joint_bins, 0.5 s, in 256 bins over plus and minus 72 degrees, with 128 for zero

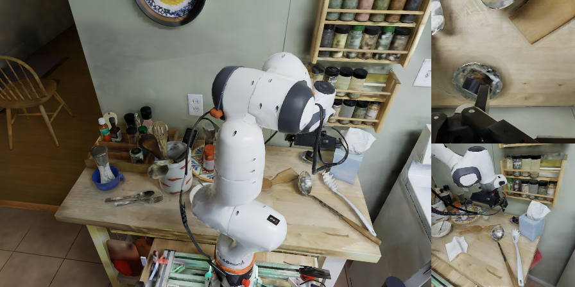R joints -22 -2 -4 -140 18 151 -41, 491 -226 163, 28 2 -96, 1 100 2, 88. Camera -499 -13 979, 76 11 -64, 14 -99 0

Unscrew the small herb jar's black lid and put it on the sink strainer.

129 123 127 125 127 126 129 254
